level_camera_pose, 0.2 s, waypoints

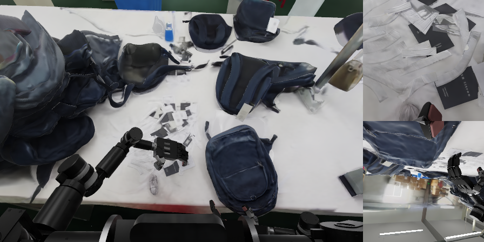R 282 1214 194, -38 82 42, -72 -55 43, 112, tips -37 85 166, 51 207 225, 47 234 200, 47 253 168. L -105 1327 449, 23 62 -75, -44 -63 -65, 113, tips -32 -92 164, 49 -212 207, 48 -236 180, 34 -257 152. Camera 1390, 0 87 49, 100 0 0
R570803298462582542428445543112t500500500i500500500m500500500r500500500 L474832362523562425456437435113t500500500i500500500m500500500r500500500

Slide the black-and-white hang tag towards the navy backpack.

Ri499500500r499500500 L476832352530563428462439431112i499500500m497500501r499499501
